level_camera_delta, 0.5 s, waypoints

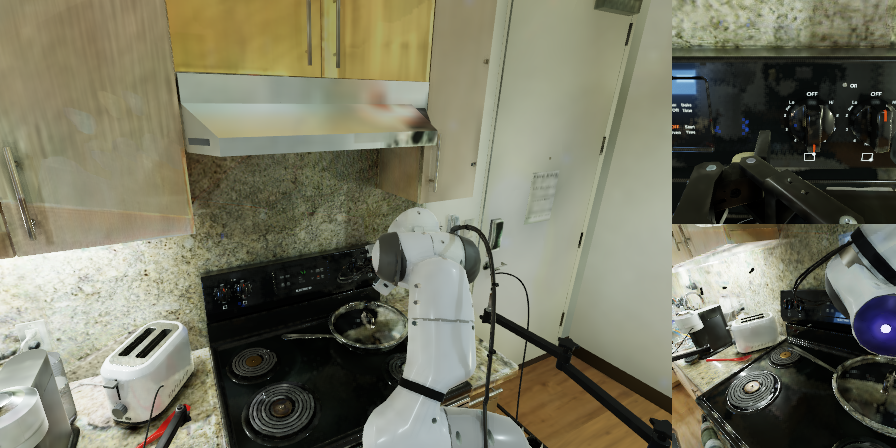R 121 578 1260, -41 26 88, 91 1 42, 88. Camera 903, 0 31 95, 100 0 0

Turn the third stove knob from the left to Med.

R502496491502499500499
